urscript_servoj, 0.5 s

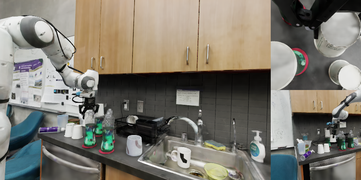R joints -14 2 25 -122 10 131 123, 564 136 288, 9 17 -98, -87 49 0, 62. Camera -163 -563 499, 91 41 0, 41 -91 4
servoj([-0.2515, 0.0331, 0.4428, -2.1264, 0.1809, 2.2870, 2.1500])
rq_move(75)

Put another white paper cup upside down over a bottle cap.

servoj([-0.2941, -0.0145, 0.3987, -1.9562, 0.2047, 2.0667, 2.0627])
rq_move(73)
